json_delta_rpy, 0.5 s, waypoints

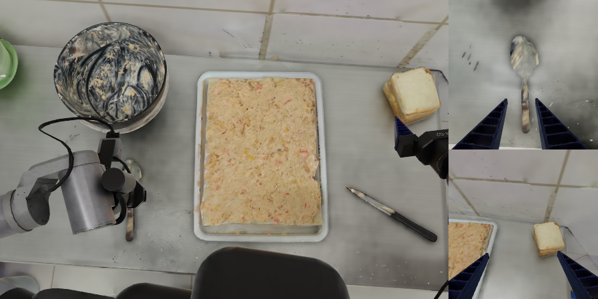R 442 -311 228, 78 23 -58, 27 -96 -3, 103. L 239 256 52, 15 3 -99, 14 -99 0, 43. Camera 136 22 1001, 24 3 -97, 14 -99 0

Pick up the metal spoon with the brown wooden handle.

{"left": {"position": {"x": 1.2, "y": -5.3, "z": -40.2}, "grip": 0.30}}
